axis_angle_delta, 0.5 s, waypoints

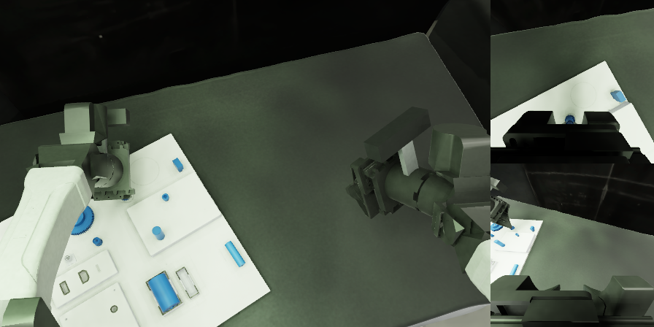R 331 -268 134, 72 27 -64, 35 -94 0, 48. L 473 140 36, 37 -8 -92, -22 -97 -1, 12. Camera 140 -7 754, 41 -12 -90, -29 -96 0

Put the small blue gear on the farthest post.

right position: 0.0 0.0 0.0; rotation: -0.14 0.69 0.71 0.1; gripper: 4.7
left position: 0.8 5.0 6.0; rotation: -0.15 -0.88 0.45 12.9; gripper: 0.0
